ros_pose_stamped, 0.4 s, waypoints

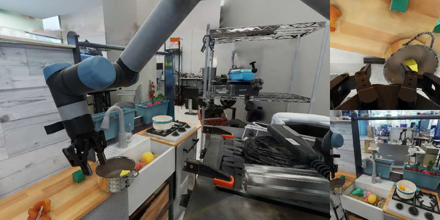R 637 146 97, -27 -6 -96, 13 -99 2, 53. Camera 260 453 373, 41 -88 -23, -91 -42 0
pose: {position: {x: 0.6365, y: 0.1463, z: 0.0969}, orientation: {x: 0.988, y: 0.062, z: -0.139, w: 0.021}}
gripper: {position: 0.0529}

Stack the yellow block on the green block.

pose: {position: {x: 0.6185, y: 0.0871, z: 0.1034}, orientation: {x: 0.959, y: 0.220, z: -0.154, w: 0.085}}
gripper: {position: 0.0530}
